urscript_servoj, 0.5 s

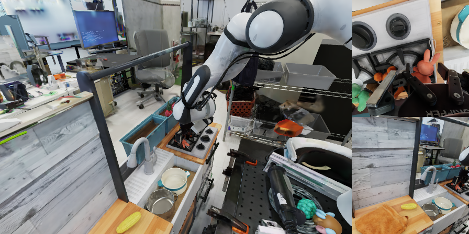R joints -16 63 -4 -93 16 162 -23, 624 -230 45, 11 0 -99, 17 98 2, 65. Camera 306 434 644, 41 -75 -52, -88 -48 0
servoj([-0.2798, 1.0969, -0.0695, -1.6189, 0.2811, 2.8262, -0.3950])
rq_move(70)

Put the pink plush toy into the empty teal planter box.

servoj([-0.2646, 1.0987, -0.0863, -1.6151, 0.2777, 2.8200, -0.3669])
